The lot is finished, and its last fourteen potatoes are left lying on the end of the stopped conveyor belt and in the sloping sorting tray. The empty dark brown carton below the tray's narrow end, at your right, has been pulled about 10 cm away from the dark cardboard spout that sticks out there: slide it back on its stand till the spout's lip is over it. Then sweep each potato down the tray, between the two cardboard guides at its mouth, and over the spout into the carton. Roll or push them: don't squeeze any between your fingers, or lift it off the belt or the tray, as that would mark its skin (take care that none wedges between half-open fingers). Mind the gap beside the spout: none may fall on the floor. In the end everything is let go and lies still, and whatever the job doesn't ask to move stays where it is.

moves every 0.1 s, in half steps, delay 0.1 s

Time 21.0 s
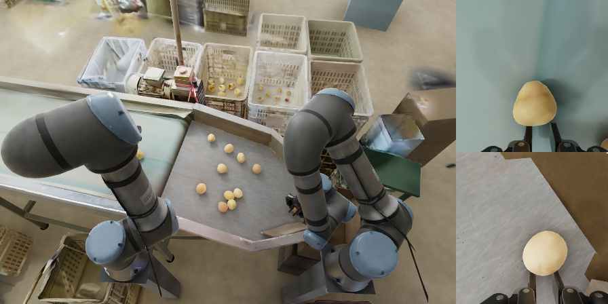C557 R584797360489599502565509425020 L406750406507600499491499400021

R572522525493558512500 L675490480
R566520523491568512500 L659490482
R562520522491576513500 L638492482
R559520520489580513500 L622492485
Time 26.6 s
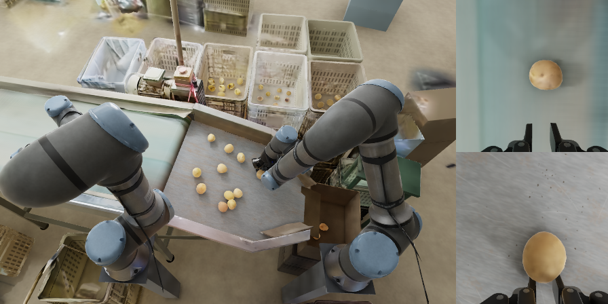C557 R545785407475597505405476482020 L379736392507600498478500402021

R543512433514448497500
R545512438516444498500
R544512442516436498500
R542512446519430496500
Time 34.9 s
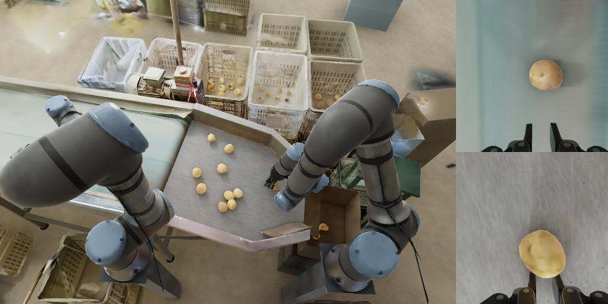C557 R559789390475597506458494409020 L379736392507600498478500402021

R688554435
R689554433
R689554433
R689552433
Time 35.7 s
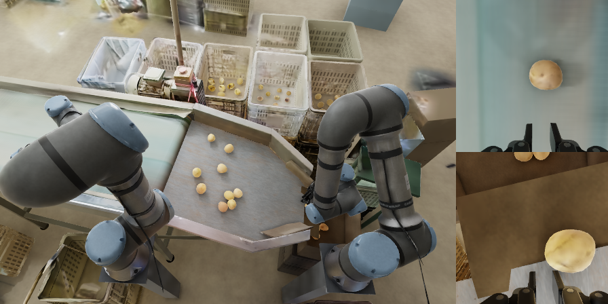C557 R602801376475597505458494409020 L379736392507600498478500402021

R619524458
R613508462
R577472472
R543442482
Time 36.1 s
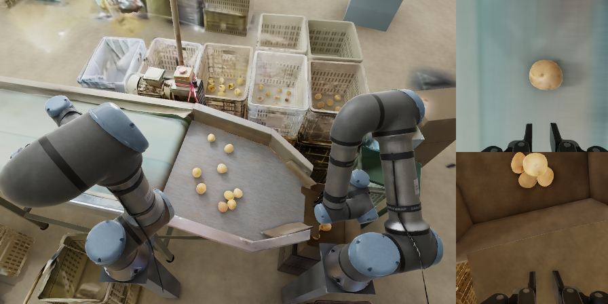C557 R616804371475597505458494409020 L379736392507600498478500402021

R473412513500508500500
R417392539499514502500
R368396571499526504500
R337404596499536504500
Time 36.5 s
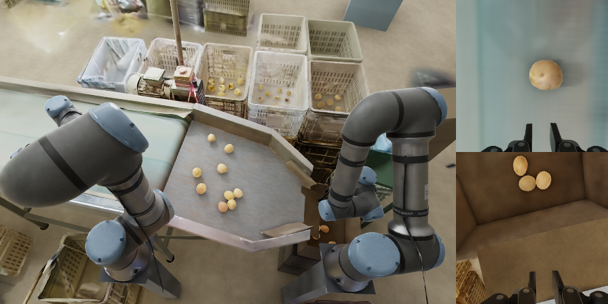C557 R612794374475597506455494411020 L379736392507600498478500402021

R319416613498544506500
R308422625500548506500
R304426630500550506500
R301426633500550506500
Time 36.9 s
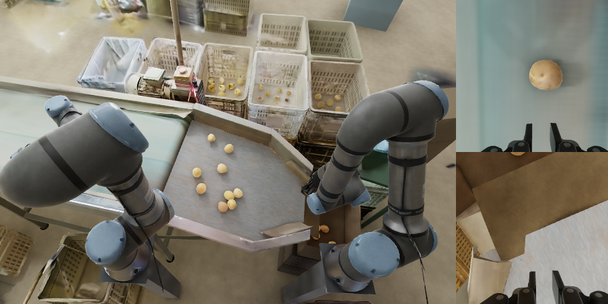C557 R590784387474596510440492421020 L379736392507600498478500402021

R300426635500552506500
R300426635498552506500
R300426635498552506500
R300426635497552507500
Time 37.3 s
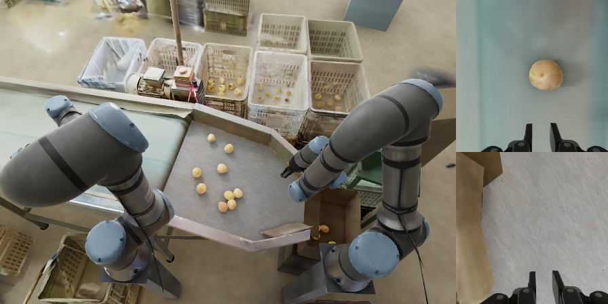C557 R566776404475596514424490436020 L379736392507600498478500402021

R301426633497552507500
R301426633499552508500
R301426633500552506500
R301428633498552506500
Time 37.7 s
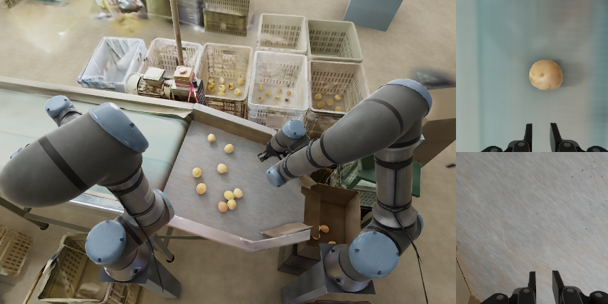C557 R542768420475595519412487453020 L379736392507600498478500402021

R303430634498552506500
R303430634498552506500
R323436620498546506500
R341444608498542506500
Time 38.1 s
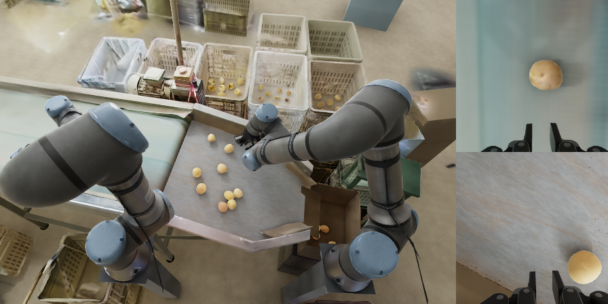C557 R519759436478595523405484473020 L379736392507600498478500402021

R388460575499530504500
R428474547499520502500
R462486526500510500500
R482492514
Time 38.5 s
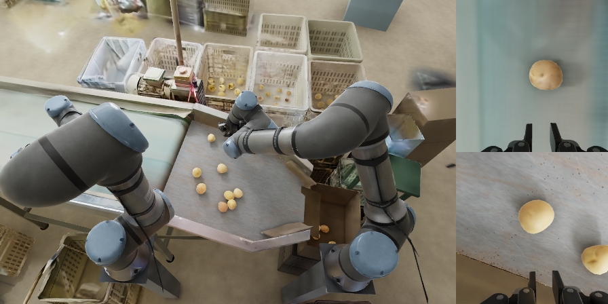C557 R506755445479595525403482485020 L379736392507600498478500402021

R491496507
R497498503
hold
hold
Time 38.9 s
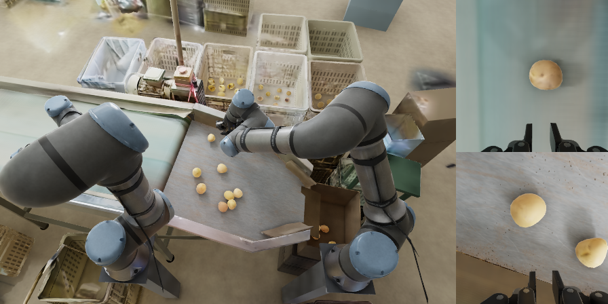C557 R504754446480595525403483486020 L379736392507600498478500402021

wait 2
R503532499
R503562497501502503500
R505592493
R505610493
R510592480
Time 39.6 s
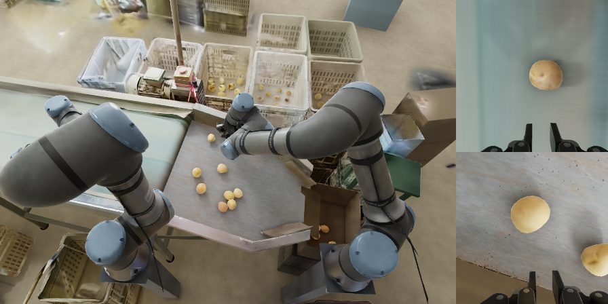C557 R505762445479594526403482486020 L379736392507600498478500402021

R512568468
R518544453
R524528443
R538524425497500501500
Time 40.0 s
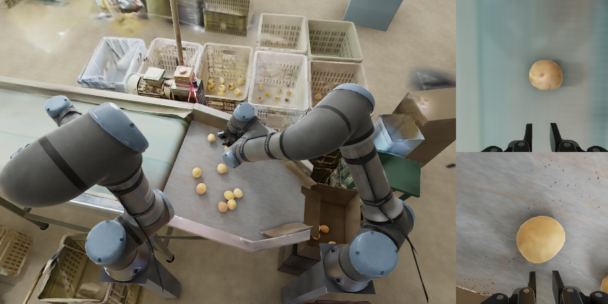C557 R506770441479594526403482487020 L379736392507600498478500402021

R547520411495500502500
R560522395488500504500
R570526379483500504500
R569526383481496504500
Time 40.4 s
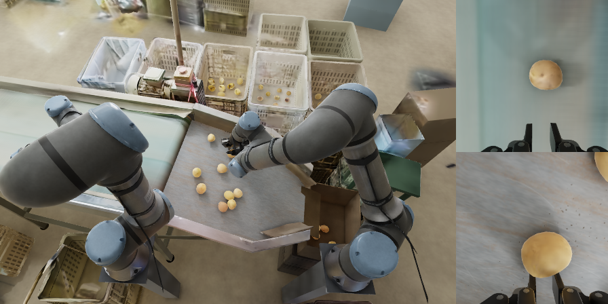C557 R513773430479595523403481487020 L379736392507600498478500402021

R561522391484492502500
R555520403489478502500
R550518410492466499500
R546516419496456499500
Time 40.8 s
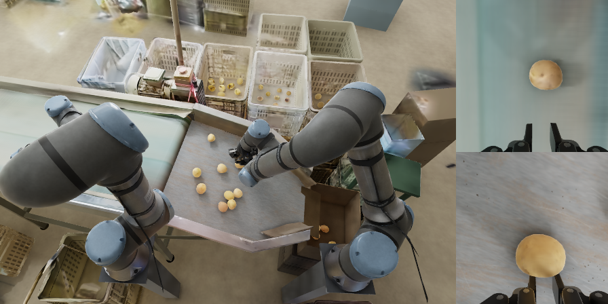C557 R520777417477596515404480483020 L379736392507600498478500402021

R546516426498450499500
R546516430501442498500
R549516433503436497500
R548516437510424497500
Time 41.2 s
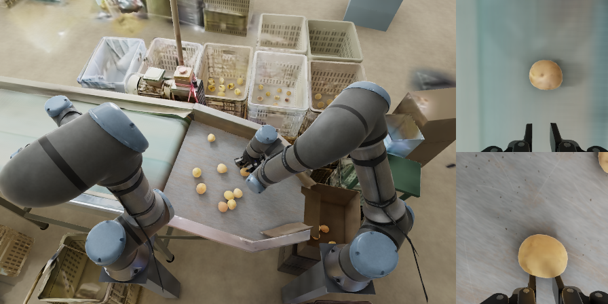C557 R526779408475596509409481463020 L379736392507600498478500402021

R549514440515414495500
R545514444519410495500
R543512450521410495500
R543512455521414495500
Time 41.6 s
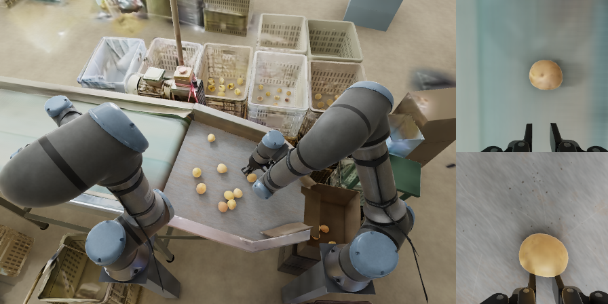C557 R531781401475597506428486432020 L379736392507600498478500402021

R544512457521418495500
R554514461517434496500
R564516462514448497500
R595526459509466499500
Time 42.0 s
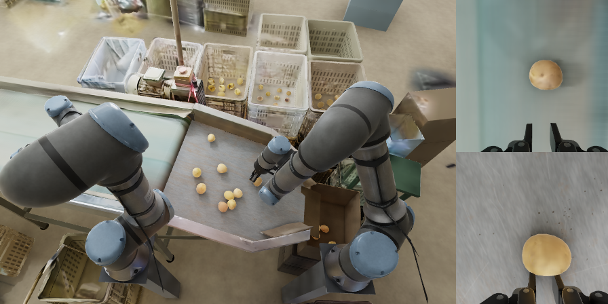C557 R537783396475597506453493412020 L379736392507600498478500402021

R622534455504480500500
R651544447502488501500
R668550443
R678552440
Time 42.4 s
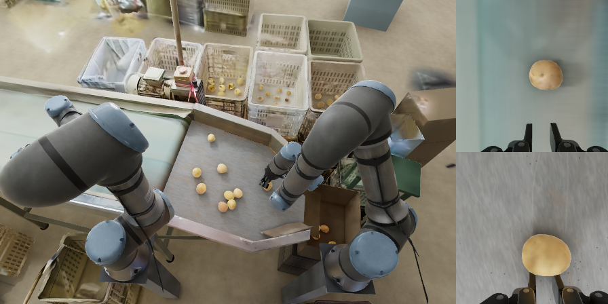C557 R555788390475597506461495408020 L379736392507600498478500402021

R683554438
R685554436
R688554435
R688554435
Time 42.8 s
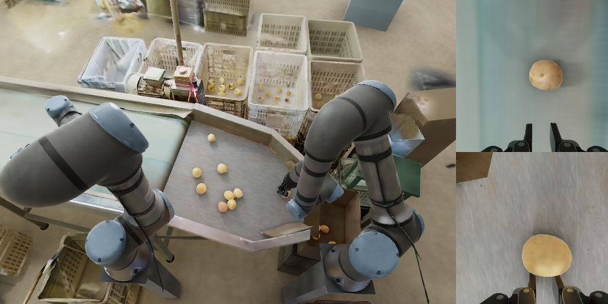C557 R574794384474597506461495408020 L379736392507600498478500402021

R688554435
R669550441
R649544446
R635542451
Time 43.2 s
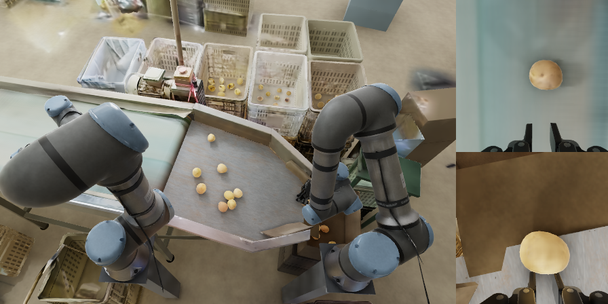C557 R596801377475597506461495408020 L379736392507600498478500402021

R624540456
R618528460
R613516462
R582480472
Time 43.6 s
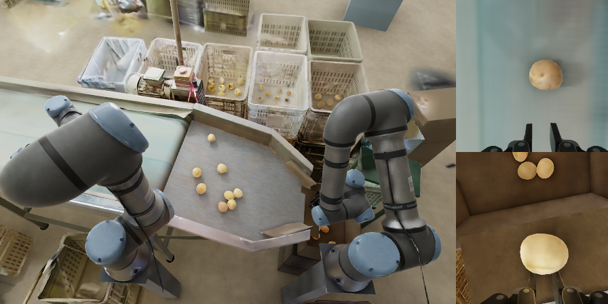C557 R611805372474596506461495408020 L379736392507600498478500402021

R553448480
R481414493503494499500
R420392501504488500500
R358394501509472499500
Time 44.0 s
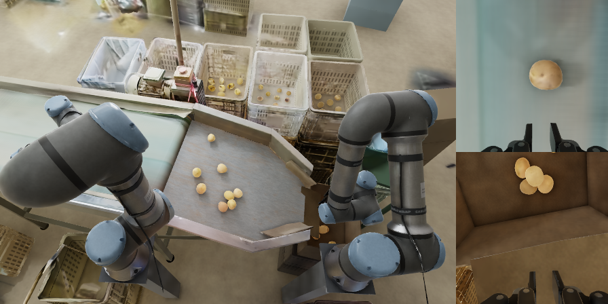C557 R615799370475597506462496408020 L379736392507600498478500402021

R316402498511458498500
R289414491514448497500
R275422488517440496500
R268426485517438496500
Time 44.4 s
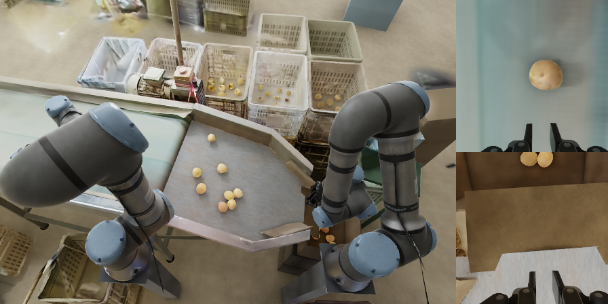C557 R593787370475597506479501402020 L379736392507600498478500402021

R266428485517436496500
R264428484517434496500
R261428485518434498500
R259428484518434498500
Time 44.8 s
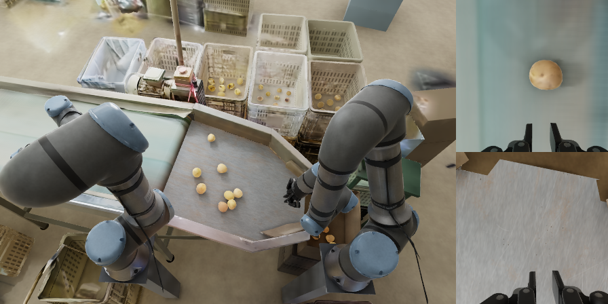C557 R565779369475597506506508400020 L379736392507600498478500402021

R259428484518434498500
R259426484519434496500
R259426484519434496500
R261426485519434496500
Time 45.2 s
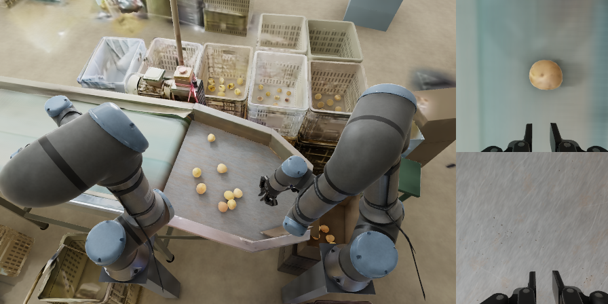C557 R536771368475597506533515407020 L379736392507600498478500402021

R261424485517434496500
R261424485517434496500
R261424485517434496500
R261424485519434496500
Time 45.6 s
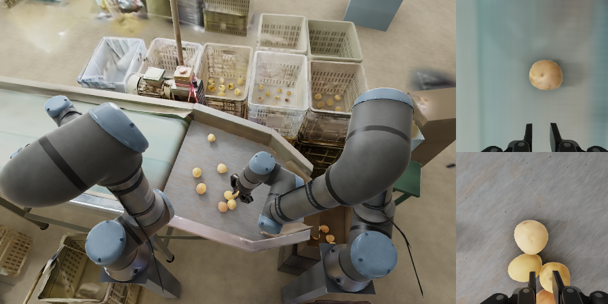C557 R507762366475597506558520421020 L379736392507600498478500402021

R261426485519434496500
R287436486516442498500
R309442489514448497500
R364460491510464497500
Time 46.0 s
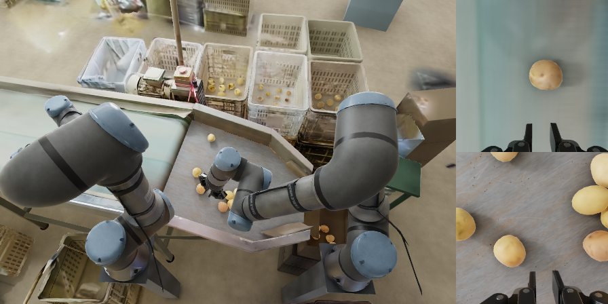C557 R480754365475597506576524440020 L379736392507600498478500402021

R412474494505476498500
R452486497503486499500
R477492500502494501500
R489496500
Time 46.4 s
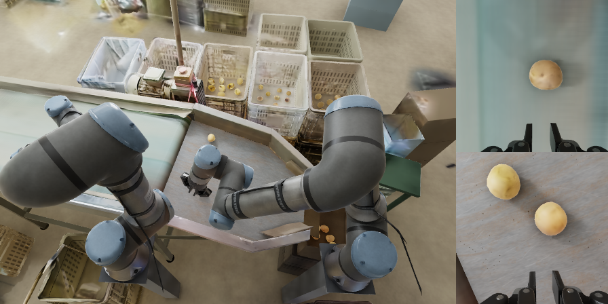C557 R470751364475597506582525448020 L379736392507600498478500402021

R496498500
hold
hold
hold
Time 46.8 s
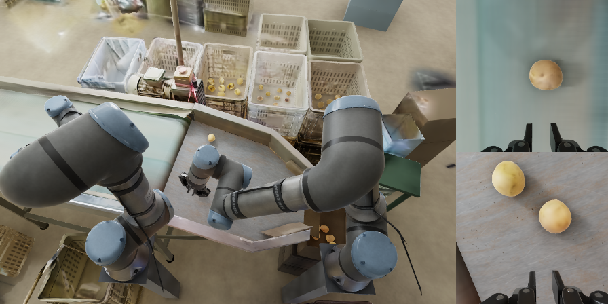C557 R469751364474596507582526449020 L379736392507600498478500402021

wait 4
R503530503 L500530496
R502560507498498499500 L501560492501502503500
R500586511 L501590487
R501604513 L501608485
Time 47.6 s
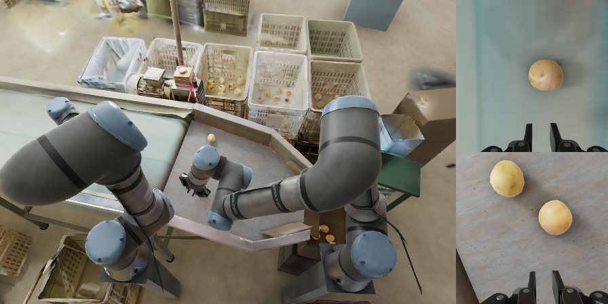C557 R469755365474596506582525449020 L379740392507600498478500403021

R509588521 L515588484
R520566527 L527562485
R534544534 L545534483
R544526543 L556514483
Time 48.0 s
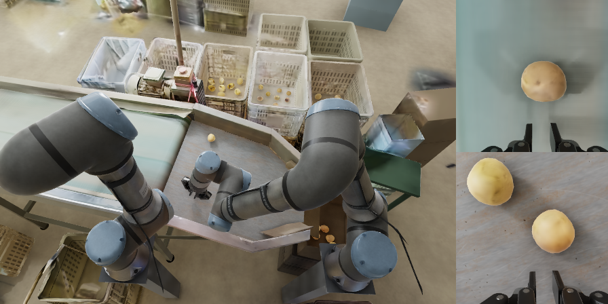C557 R470765367474596506582525449020 L381750390506600499477500403021

R571524555 L572504481498492499500
R594524566 L581496480500486500500
R609528572 L585496479499482502500
R617528575 L588494478498478499500
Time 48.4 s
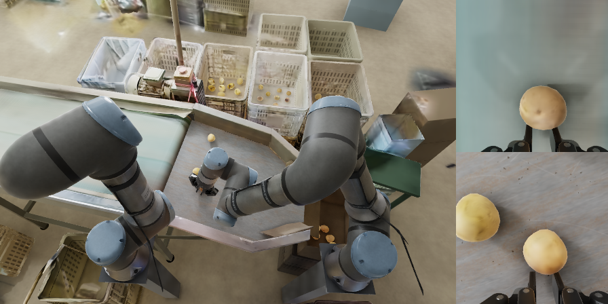C557 R479768374474597506583525449020 L389750388506600499481500402021

R606524569498504499500 L587496480497478501500
R594520562497510501500 L584494481498476499500
R584518556493524502500 L589496485498482499500
R577516551490536503500 L595494487500486500500
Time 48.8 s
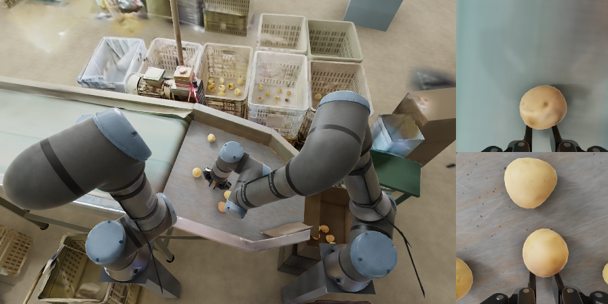C557 R493771383475597506580524445020 L401750385506600498491499400021

R574518548486550503500 L620494488500492500500
R573518545484558502500 L642492488
R571518543479578505500 L644492489
R570518540474594505500 L637492489
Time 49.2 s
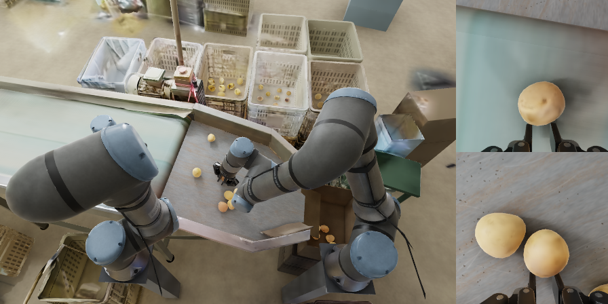C557 R501773388475597506568522430020 L414749384506600498493499400021

R571518538470612506500 L624494490
R572518536467624507500 L611494489
R568518530467620507500 L576460493
R563518526469612507500 L542426497
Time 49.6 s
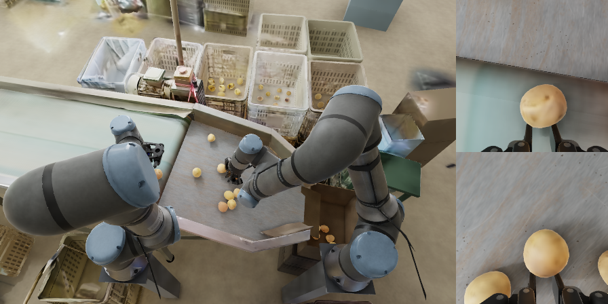C557 R509775393475597506527513405020 L429748383506600498493499400021

R561516519474602507500 L484392498500502500505
R561516515474596505500 L435368496502502501505
R564518507481576505500 L376368489501506503514
R566518500484558502500 L334376481501508503514
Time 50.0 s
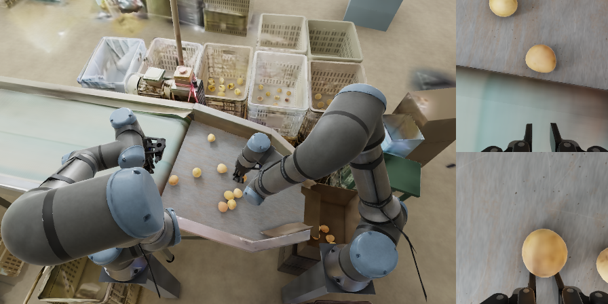C557 R517777395475597506485502401020 L426735383506600498493499400024

R586526488490536503500 L302388475500508504521
R605532478493522502500 L284396470500510504519
R633540466497512501500 L276400469500510504522
R655546459 L270402467502510505519
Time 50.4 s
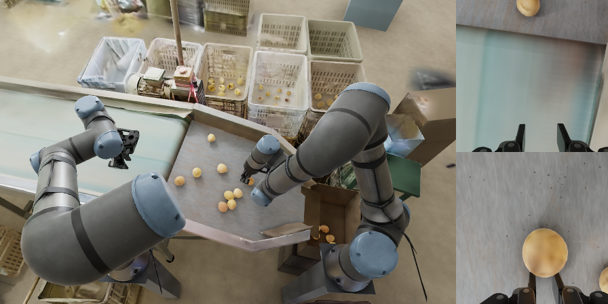C557 R528780394475597506470498405020 L402722381505600499489499401041

R671550452 L270402467502510505522
R680552449 L269402466502512505519
R685554447 L269404466500512504523
R688554446 L267404466500512504519
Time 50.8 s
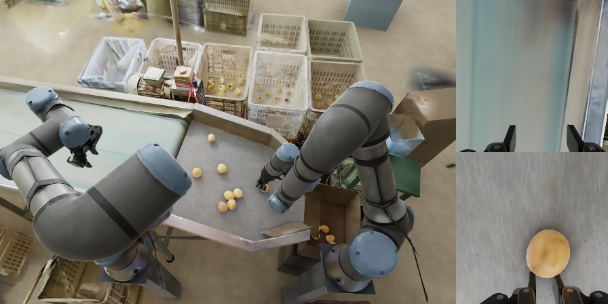C557 R549786388475597506469498405020 L374710377502600499484500401060

R688554446 L267404466500512504522
R688554446 L267406466500510504519
R688554446 L289414470500510504519
R688554446 L311424472501508503515
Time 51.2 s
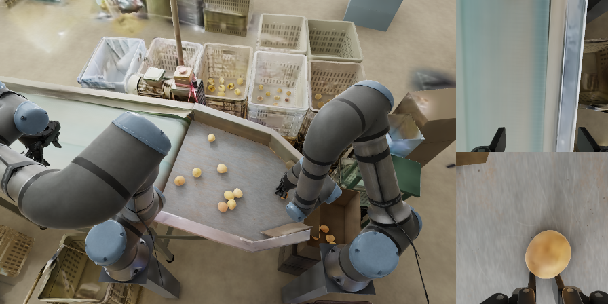C557 R571793382475597506469498405020 L346699374501600500480500402078

R684554446 L366446480501506503510
R681552448 L413466486500504500506
R657546453 L453482493
R636540458 L478492496
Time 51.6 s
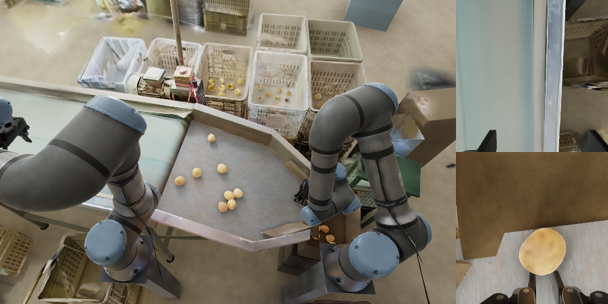C557 R594799376475597506469498405020 L331693372500600500477500403088

R627540461 L490496498
R624542462 L494498498
R616522466
R608500469
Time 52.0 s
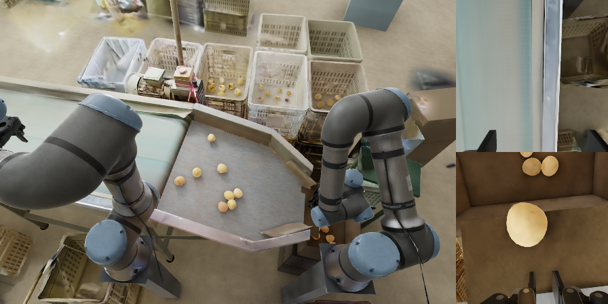C557 R609804371475597506469498405020 L329692371500600500477500403088

R562462483
R520428493
R448406512
R390394530
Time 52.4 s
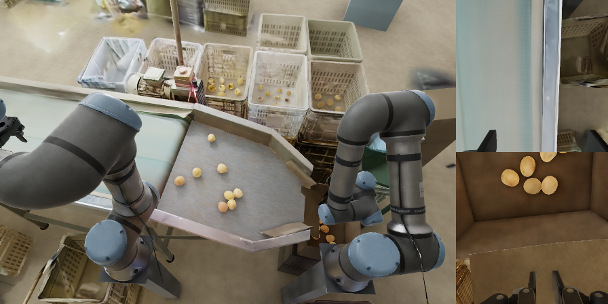C557 R616799370475597506469498405020 L329692371500600500477500403088

R340400543
R308408553
R291418559
R279422561
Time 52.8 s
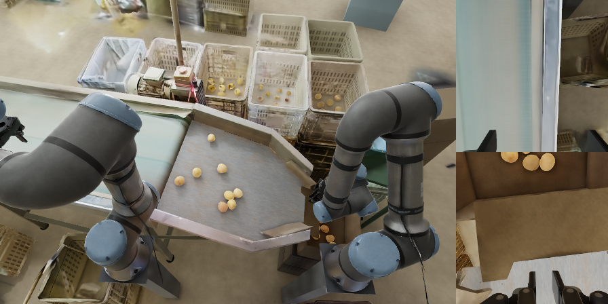C557 R597788375475597506469497405020 L329692371500600500477500403088

R273426565
R271426566500502500500
R269426565
R269426565
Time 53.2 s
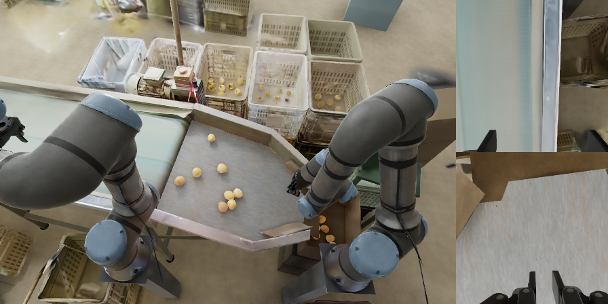C557 R570779383475597506468497405020 L330692371500600500477500403088

R270424563
R270424563
R270424563
R269424565499502502500
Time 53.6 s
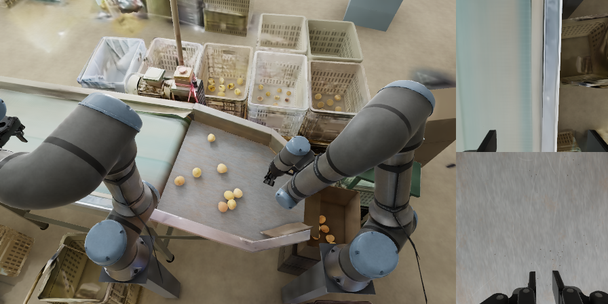C557 R543771391475597506468497405020 L329692371500600500477500403088

R269424565
R269424565
R272426564
R272426564
